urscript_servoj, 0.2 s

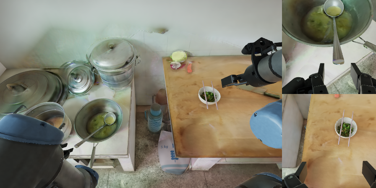R joints -73 -54 -112 -76 81 14, 377 -379 557, 50 -2 -87, -2 -100 2, 87. L joints -20 -86 -152 -49 50 115, 358 406 165, 53 -43 -73, -64 -77 0, 44. Camera 0 7 1011, 63 -4 -77, -10 -99 -3
servoj([-1.2751, -0.9398, -1.9543, -1.3217, 1.4092, 0.2516]) # right
rq_move(2) # right
servoj([-0.3475, -1.5047, -2.6561, -0.8546, 0.8647, 2.0142]) # left
rq_move(127) # left

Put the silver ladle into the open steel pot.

rq_move(0) # right
servoj([-0.3602, -1.5367, -2.6671, -0.8014, 0.8592, 1.9971]) # left
rq_move(128) # left
